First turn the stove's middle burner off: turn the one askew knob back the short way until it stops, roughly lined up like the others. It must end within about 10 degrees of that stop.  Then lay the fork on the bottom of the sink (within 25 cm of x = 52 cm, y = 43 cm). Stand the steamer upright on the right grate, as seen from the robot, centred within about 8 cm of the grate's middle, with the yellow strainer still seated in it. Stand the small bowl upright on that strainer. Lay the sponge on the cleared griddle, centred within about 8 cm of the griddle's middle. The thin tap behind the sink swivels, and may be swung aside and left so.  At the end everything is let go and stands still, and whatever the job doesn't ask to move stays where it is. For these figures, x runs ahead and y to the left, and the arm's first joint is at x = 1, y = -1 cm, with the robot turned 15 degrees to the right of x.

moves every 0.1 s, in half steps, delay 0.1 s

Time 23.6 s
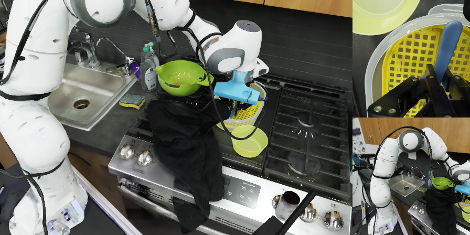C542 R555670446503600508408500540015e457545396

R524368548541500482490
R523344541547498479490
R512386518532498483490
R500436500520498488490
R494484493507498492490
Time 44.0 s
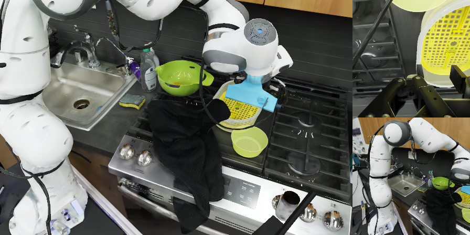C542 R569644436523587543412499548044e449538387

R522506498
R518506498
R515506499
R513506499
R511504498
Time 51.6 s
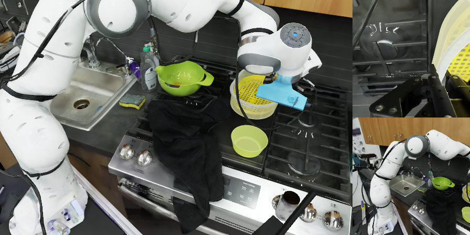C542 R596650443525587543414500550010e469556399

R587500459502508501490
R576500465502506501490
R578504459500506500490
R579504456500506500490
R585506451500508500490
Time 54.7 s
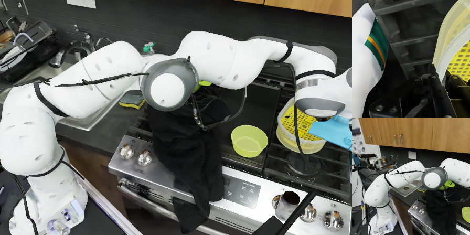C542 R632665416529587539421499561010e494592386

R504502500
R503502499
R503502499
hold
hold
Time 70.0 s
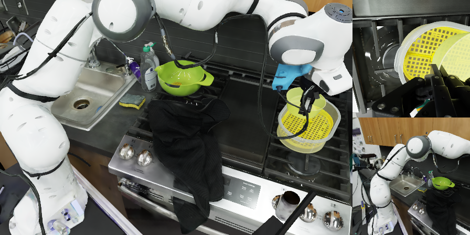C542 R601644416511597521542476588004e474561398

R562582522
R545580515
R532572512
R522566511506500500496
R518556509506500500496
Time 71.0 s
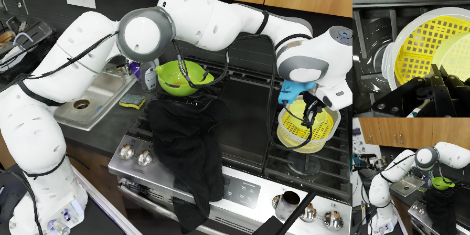C542 R607658418509598520542478588004e482573399

R519548505506500496496
R519546505506500496496
R518542505506500496496
R518536503506500496496
R518534503506500496496
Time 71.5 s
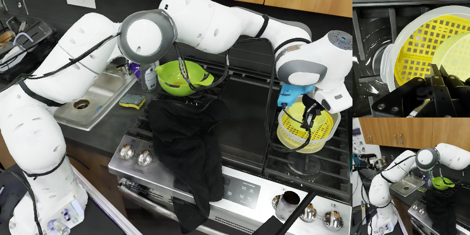C542 R607660418509598520543478588004e482574400

R516532502506500496496
R516532504508500497496
R515528501505498498496
R511520500
R508508501
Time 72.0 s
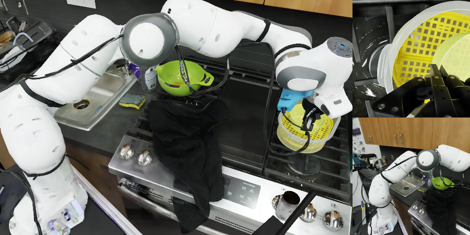C542 R609664418511597523543475587004e483575399

R504502501
hold
hold
hold
hold
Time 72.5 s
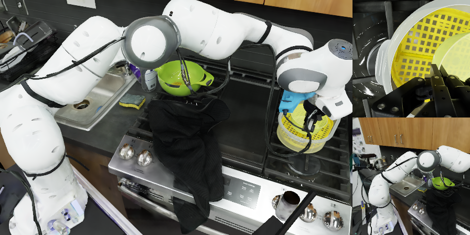C542 R610664418511597523542475587004e484576399

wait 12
R497502501500500500528
R497502501500500500528
R497500501500500500525
R501494498500500500516
R501488498501500498507
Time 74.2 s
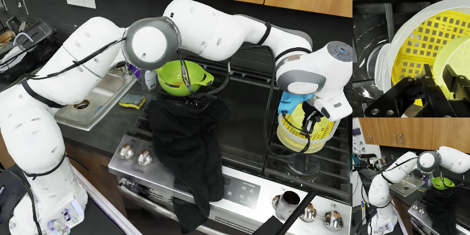C542 R609666419510597523542475587032e484577399

R503486499
R503486499
R501488498
R501490498
R499496497
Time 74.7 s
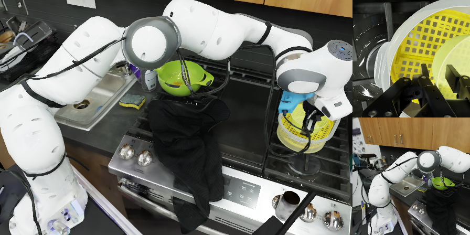C542 R610664419511597523542475587032e484576399

hold
R496502499
R490456487
R485406479
R454378491500498500500
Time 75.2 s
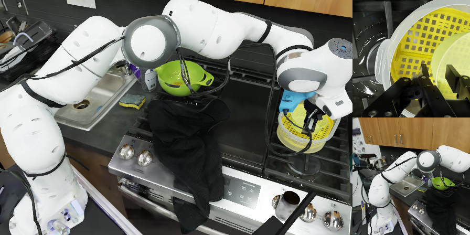C542 R610661418512597523541474587032e482573399

R421366506502494501500
R396400526501492503500
R382438540503492503500
R380470544503492503500
R402490531499492502500
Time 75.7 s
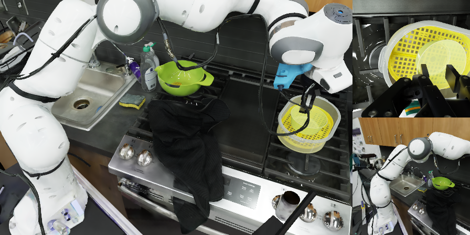C542 R599641423513596526538470588032e471559399

R407496529500494500500
R411492530499494497500
R407488535499494497500
R419486531499494497500
R419486533501494498500
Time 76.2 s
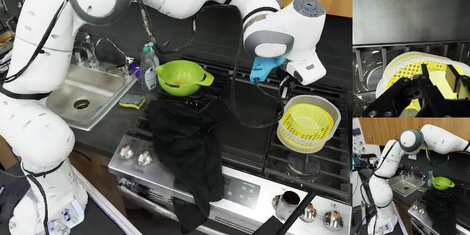C542 R584640431513595528534469589032e459549399

R416490534501496496500
R413492537
R424492531499498497500
R422490534499498497500
R422488536500498496500
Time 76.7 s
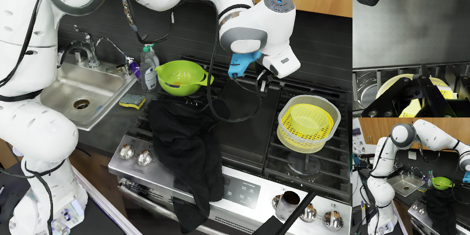C542 R570640439514595530529468590032e450541396

R416488540
R429488533
R427488534501500498500
R427488534501500496500
R421488538501500496500
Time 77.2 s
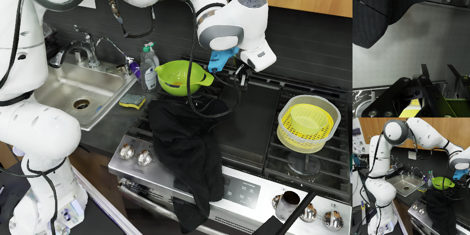C542 R557641447514594530526467591032e442536391

R431486533
R429486535501500496500
R428486536500500496500
R420486542500498494500
R432486536
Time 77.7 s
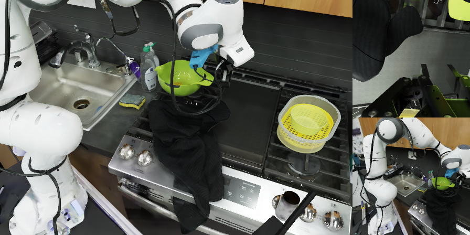C542 R543641454515594530523467592032e437533385

R430486537
R431486535501500496500
R423486539
R436486533501500496500
R433486534500500496500
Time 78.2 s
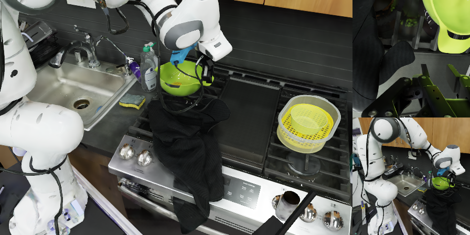C542 R529642462516594530520467592032e434531378

R431488533
R424488537500500494500
R438488534
R435490530500500496540
R433492530498502495540
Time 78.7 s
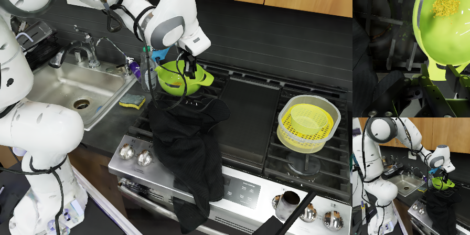C542 R515642469516594530516468593035e431530374

R425494533498502495540
R440492528498502495533
R439496526498504495524
R439496524498504495516
R432500525496504494507
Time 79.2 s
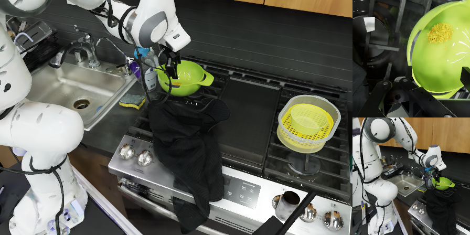C542 R500644475517595527514470595077e428529372

R445498521497504497500
R445502521495504496500
R443506521493506495500
R435510524491506495500
R448508518493506495500
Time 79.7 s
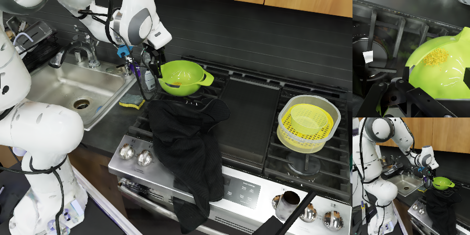C542 R485646480518595525512473596077e426529373

R448516518491506496500
R450522519488506498500
R441530524488506498500
R455526523489506496500
R453534527489506496500
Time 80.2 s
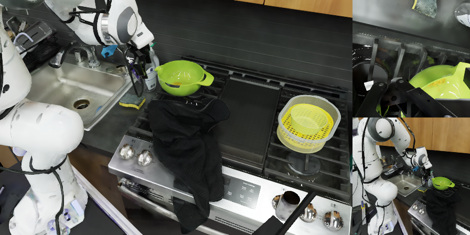C542 R472651484518596521511477597077e424529376

R452540529486506497500
R445546532484506496500
R457538533486506497500
R463544539484506496500
R469552542484506496500
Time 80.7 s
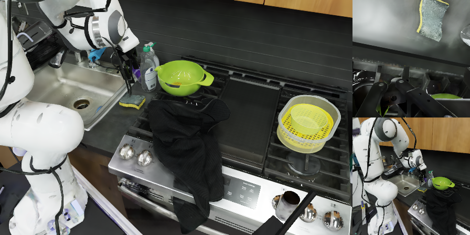C542 R459659487517597515510483598077e424531383

R465562546482506495500
R473554543485506494500
R482556542487506495500
R493552540487506495500
R500548539489506496500
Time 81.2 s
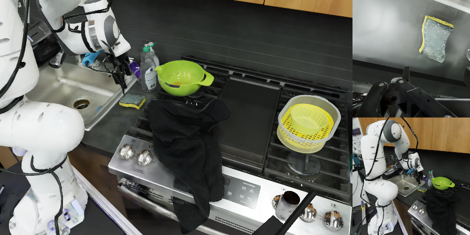C542 R451669490517598508510490599077e424533394

R503544537489506496500
R503536536491506496500
R505530532491506496500
R504524529493506497500
R505520526493508497500
